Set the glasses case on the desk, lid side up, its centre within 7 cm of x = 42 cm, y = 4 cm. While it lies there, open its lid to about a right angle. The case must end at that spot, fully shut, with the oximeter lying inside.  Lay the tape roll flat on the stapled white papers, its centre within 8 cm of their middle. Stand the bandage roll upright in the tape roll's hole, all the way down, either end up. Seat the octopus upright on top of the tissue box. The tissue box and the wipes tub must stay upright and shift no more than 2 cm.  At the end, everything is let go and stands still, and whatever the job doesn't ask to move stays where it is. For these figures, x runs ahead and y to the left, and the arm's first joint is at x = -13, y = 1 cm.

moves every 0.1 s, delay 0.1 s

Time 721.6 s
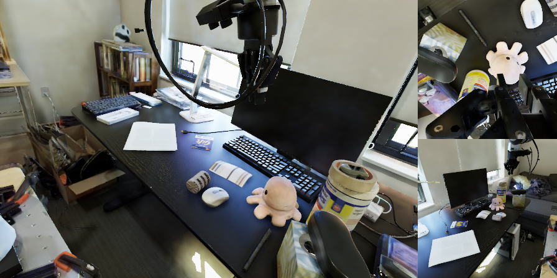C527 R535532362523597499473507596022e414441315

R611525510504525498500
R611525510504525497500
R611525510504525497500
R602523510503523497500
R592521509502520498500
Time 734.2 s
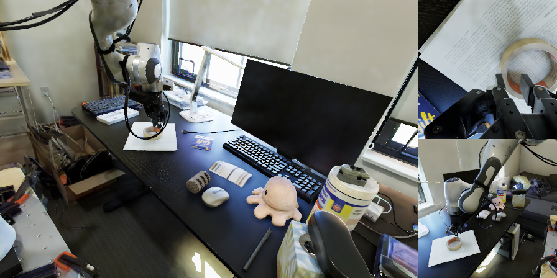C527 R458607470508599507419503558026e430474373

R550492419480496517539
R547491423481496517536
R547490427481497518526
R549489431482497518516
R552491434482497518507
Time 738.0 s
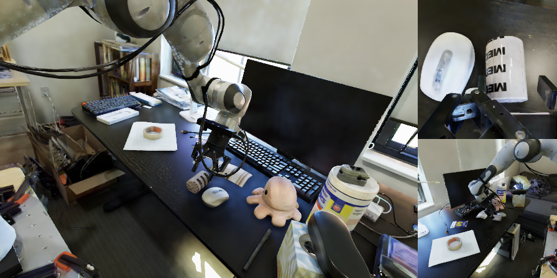C527 R509616400467581451416498554065e462494363

R500512496501500497500
R501507497501500497500
R502505498501501497500
R502505498501501497500
R502505498501501497500
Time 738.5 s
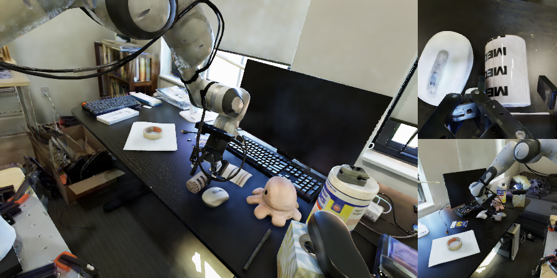C527 R508619399467581451416498553065e462494363

R501504498
R500502498
R500499498
R500497499
R500496499
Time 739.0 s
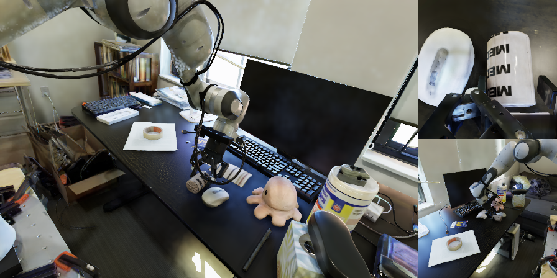C527 R508621399468582452416499554065e462494363

R500497500
hold
hold
hold
hold
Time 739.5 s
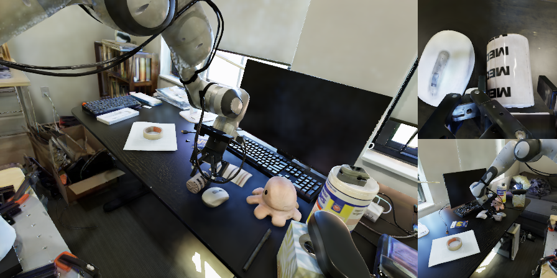C527 R508620399468582452416500554065e462493363

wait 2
R501500500500499500460
R501499500500499500460
R501499500500499500460
R501499500500499500460
R500500500500499500460
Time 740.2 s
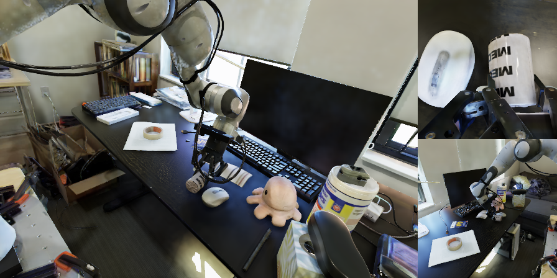C527 R508620399469582452416500554045e462493363

R500500500500499500460
R500489500500499500460
R501479500
R498458504501500498490
R493439506502501497490
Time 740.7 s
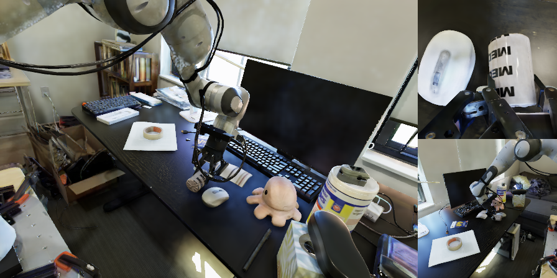C527 R509618399469583453416500554045e461491362

R476442525508505489490
R459450542513510481490
R444466557518514475490
R435477560520515472490
R433483559521516471490
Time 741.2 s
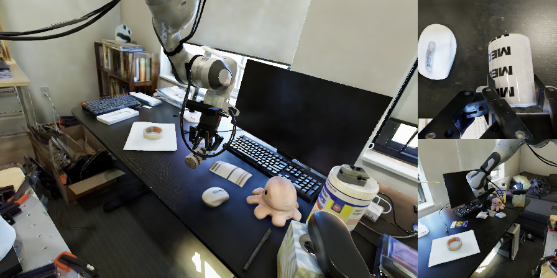C527 R503603415485593467421509561045e450474360

R436485556522516471490
R442485554521516470490
R447484554522516470490
R452484555521516471490
R466487539516512480490
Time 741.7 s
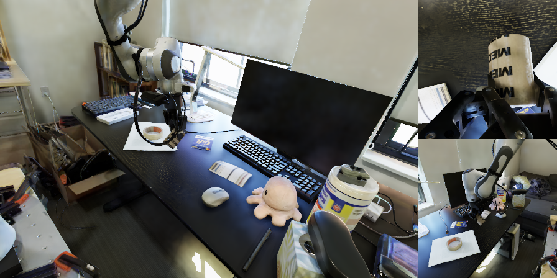C527 R480599441520598494440517578045e430461361

R470488540515512480490
R486491528511509485490
R483491537514511481490
R487495531511508486490
R478496545514510481490
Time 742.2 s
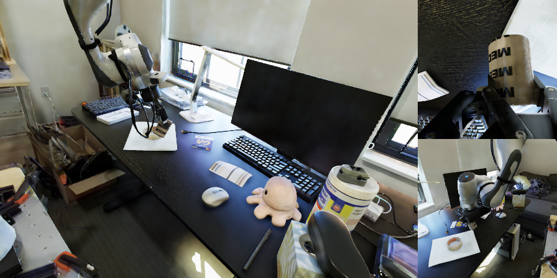C527 R467595453543590507454515587045e415461366

R472498558517512476490
R467498571520514471490
R469503570518514470490
R474507566517513471490
R488512552514510476490
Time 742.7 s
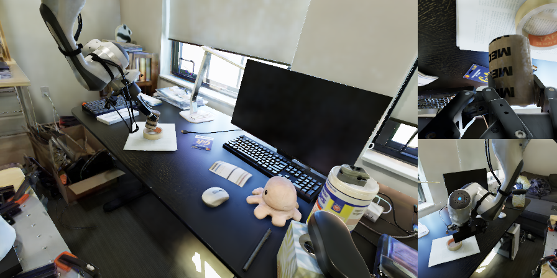C527 R451594469566574516470506595045e398467373

R499515541511508481490
R509511529507505486490
R512504521504503490490
R512498516503502493490
R509495513502501495490
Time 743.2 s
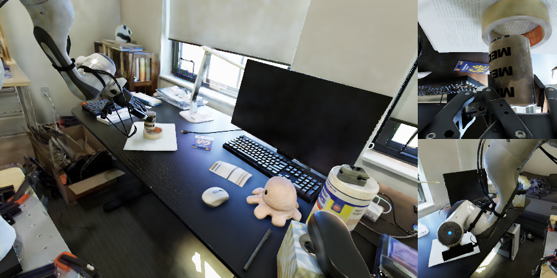C527 R448600478577561517477501597045e388480381

R507494511501501495490
R505495510501501496490
R504498509501501496490
R502500506
R501502503
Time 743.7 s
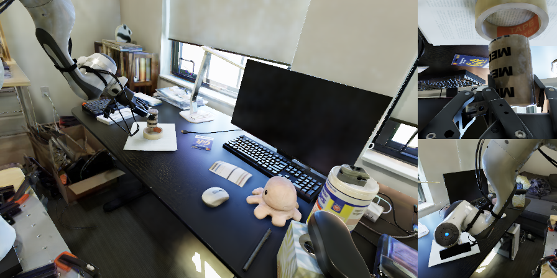C527 R450598481580558518478500598045e388481382

hold
hold
hold
R499499498
R499499498
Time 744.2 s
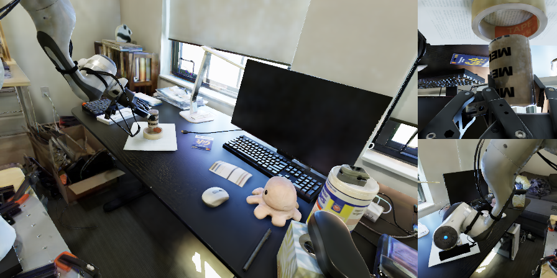C527 R450599482581556518479500598045e387483383

R499499498
R499499498
R499499498
R499499498
R499499498
R499508497
R500518497
R500529497
R500538498
R501537500
R501533504
R501523508
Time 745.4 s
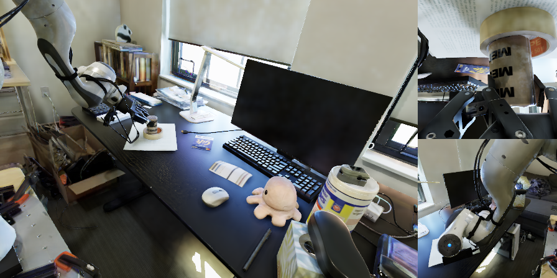C527 R449607479581556516480501598045e387487384

R501515509
R500510510
R500507509501498502490
R501507508500498502490
R501508507
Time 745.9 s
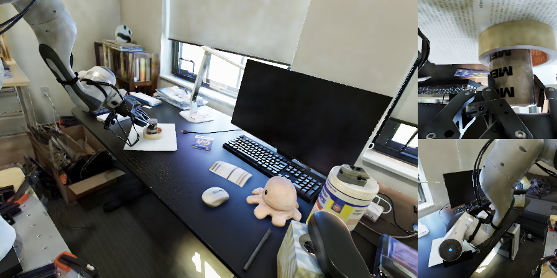C527 R449609479582555516480501598045e386490386

R501508506
R501507505
R501504503
R500502502
hold
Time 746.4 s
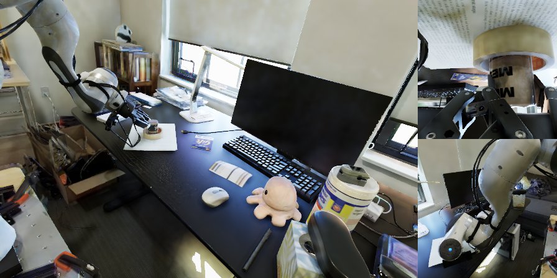C527 R450611481581557518479500598045e387491386

hold
hold
hold
hold
hold
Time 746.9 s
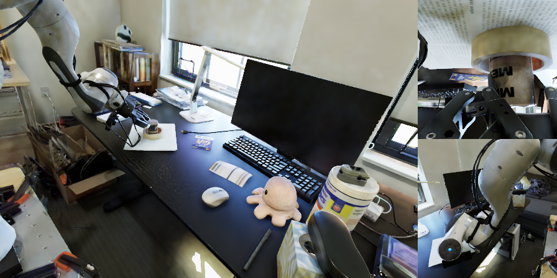C527 R450611481580557518478501598045e387491386

R500498498500500501525
R499498498500501501525
R499498498500501501525
R499497498500501500519
R499497498500501500509
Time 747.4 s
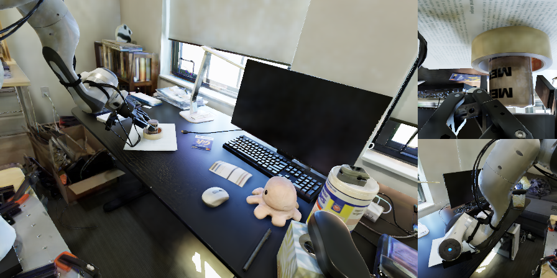C527 R450612481580557518478501598065e387491386

R500497498
R495487497
R490477496
R487458489499500502500
R486442479498499504500
R509443456493495512500
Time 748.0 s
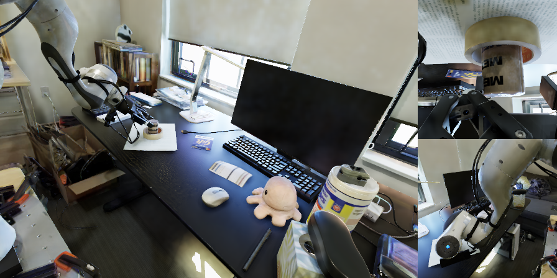C527 R448606483579558520476499597070e389487384

R532450435488491519500
R553460420485487526500
R565467412484485530500
R562471413485486530518
R538478432490489524518
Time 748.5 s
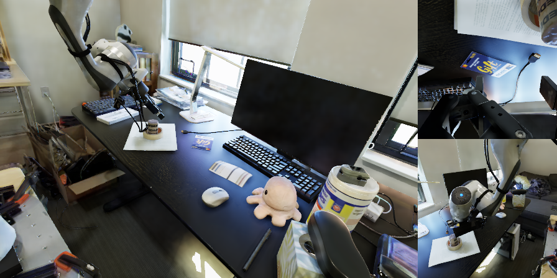C527 R464590466561577518464507593071e403465371

R525481442491490521516
R510488456493491516505
R514490454492491517500
R514493459493492514500
R525490453492492516500
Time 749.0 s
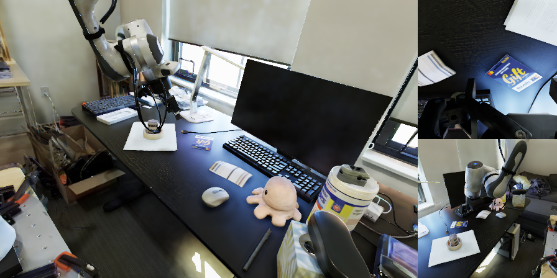C527 R479583449538591515451506587088e419454356

R522492457493493513500
R531489445491491515500
R539487433489488517500
R546486422488486518500
R551484418489485517500
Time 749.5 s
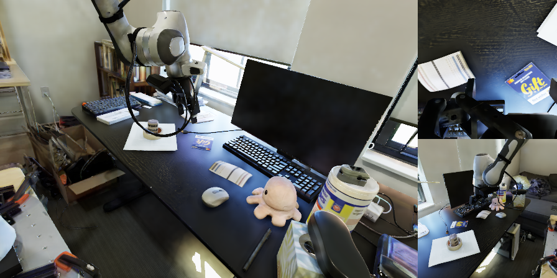C527 R494578432520597511439504579088e427450346

R551485419491485514500
R548487422493485512500
R545491424494484509500
R545494423496484507500
R546495422497485506500
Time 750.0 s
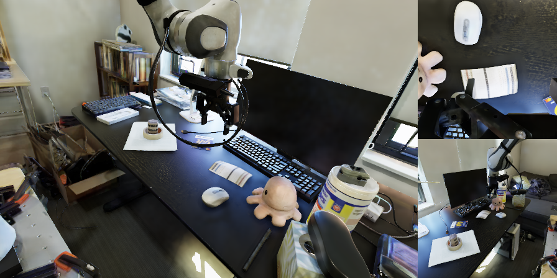C527 R517572401506600504423503564088e432448336

R546495420497485505500
R547495420498486504500
R547495421498485504500
R548497423498485504500
R550498424498485504500
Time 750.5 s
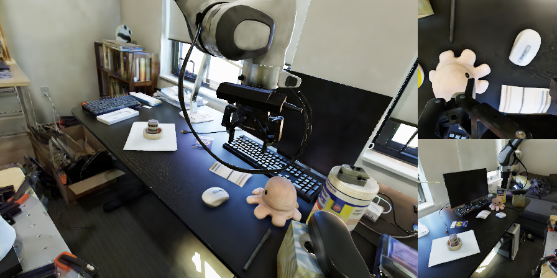C527 R537569370505600502412503547088e437448329

R552500425499486504500
R554501425499486505500
R555502425499486505500
R556502426499485504500
R552504435499487504500
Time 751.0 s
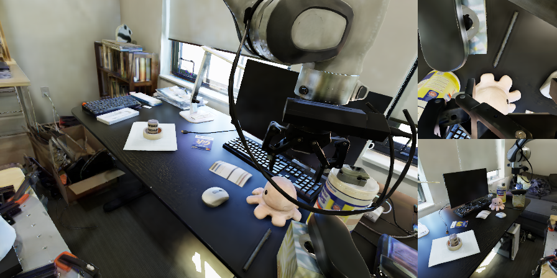C527 R557565339504600501404503528088e446452323

R547504443499488504500
R536506460500491504500
R528506473500494504500
R516507487500497504500
R508507497500499504500
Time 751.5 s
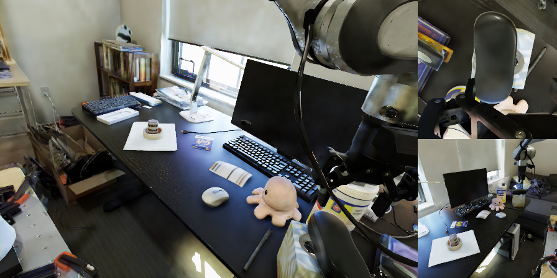C527 R572564319503600500401503513088e456458318

R503507502500500504500
R500507504500501503500
R499506503500502503500
R498506503500502503500
R498506503500502503500
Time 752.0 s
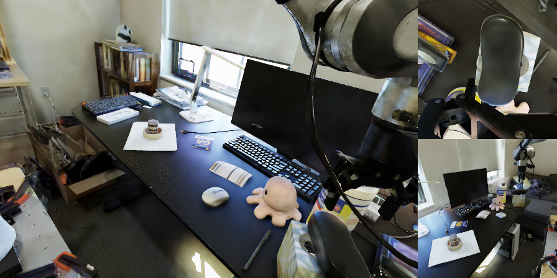C527 R573564318502600500401502512088e458460318

R499504502
R500502501
hold
hold
hold
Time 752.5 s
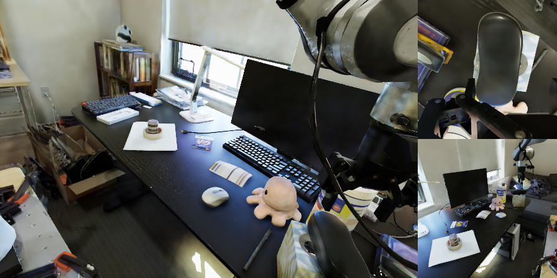C527 R573566319500600500401500512088e460461319

hold
hold
hold
hold
R500509500
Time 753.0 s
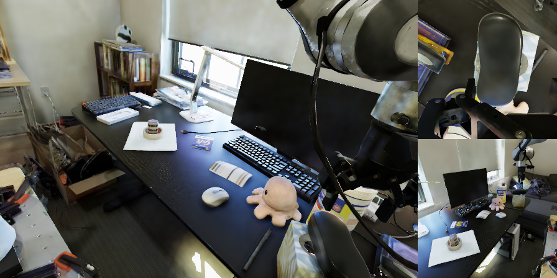C527 R573566319500600500401500514088e460462319

R501517501500501500500
R503531502500502500500
R506541502500503499500
R509546503500503498500
R510546503500502497500
R508542502501501497500
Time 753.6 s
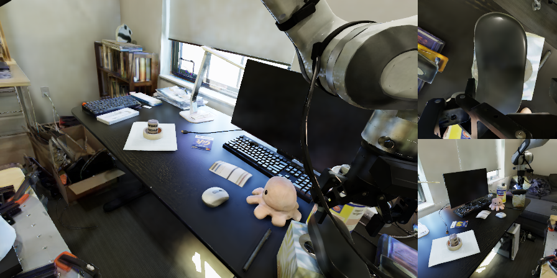C527 R573576319497600500401498516088e463465320

R507537502501501497500
R506531502501500497500
R506526502501500497500
R505517502501500497500
R505510503501500497500
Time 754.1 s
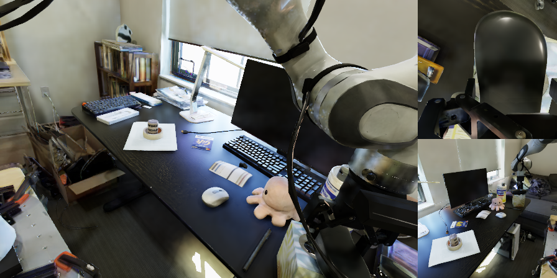C527 R574589319497600499402497518088e468470321

R505504503501499497500
R505502503501499497500
R505502503501499497500
R505502503501499497500
R504502502
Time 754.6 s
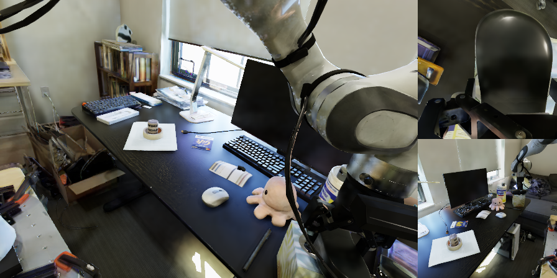C527 R574590319498600499402498517088e468471321

R501502501
R499502499
R498502498
R498501498
R498500499
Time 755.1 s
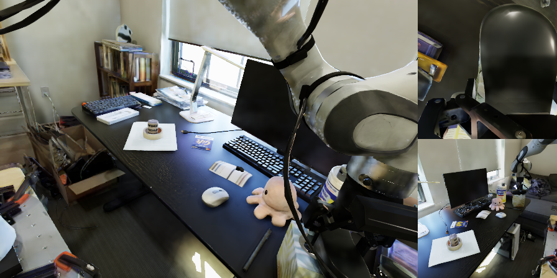C527 R575590319500600500402500517088e468471320

hold
hold
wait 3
R499497499500500500460
R499496499500500500460
R499496499500500500460
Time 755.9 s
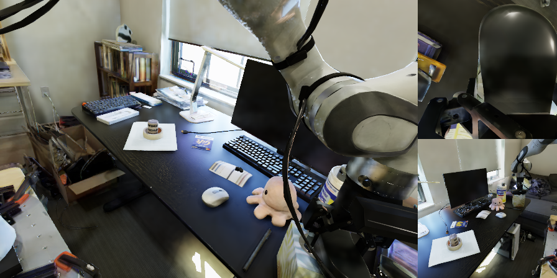C527 R575591319500600500401500517080e469471320

R499497499500500500460
R499497499500500500460
R499497499500500500460
R499486499500500500460
R499474499
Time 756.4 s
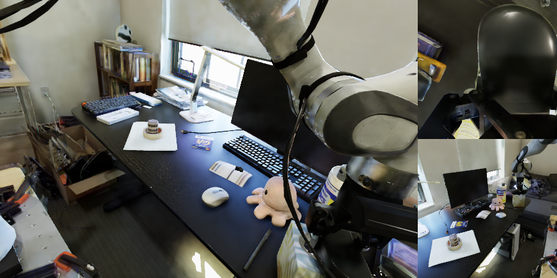C527 R575590319500600500401500517068e468471320

R491461508
R480452517
R459469538
R441488556
R428508569499502503490
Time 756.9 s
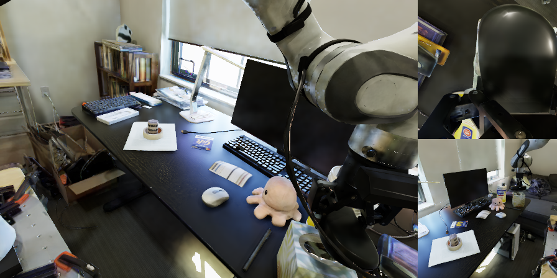C527 R572579325502600501401502515068e462464321

R424518573
R425521571
R427520568498502499490
R429517566498503499490
R430516565499503499490
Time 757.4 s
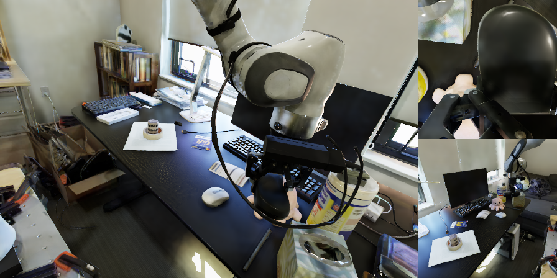C527 R546586353499600501401499514068e451456328

R432515565499503499490
R434515565499503498490
R436515566499503498490
R437516567499503498490
R438517567500504499490
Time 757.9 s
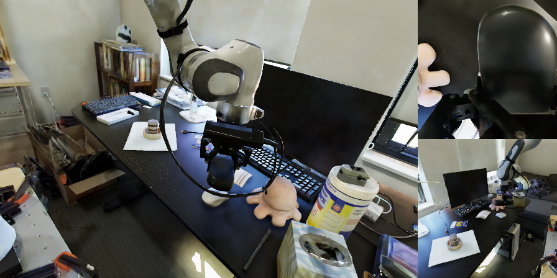C527 R520594380499600500401499513068e442453336

R439517568500504499490
R440518568500504499490
R441520569499504499490
R446527567499504499490
R451533564499503499490
